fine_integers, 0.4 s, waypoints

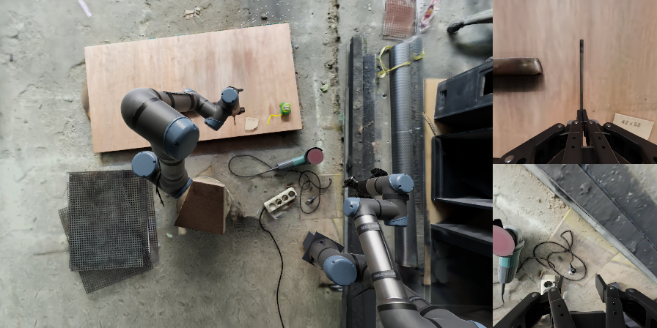R 341 -417 228, -24 10 -97, -37 -93 -1, 53. L 432 293 91, 0 1 -100, 58 -82 -1, 5. Camera 181 68 1331, 3 2 -100, 47 -88 -1
34075,-41708,22837,-30068,5786,3937,5293,43215,29315,9054,-29874,-9462,28,481

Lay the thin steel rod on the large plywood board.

34060,-41700,22804,-30062,5829,3890,5293,44421,31257,6124,-29894,-9437,-25,0
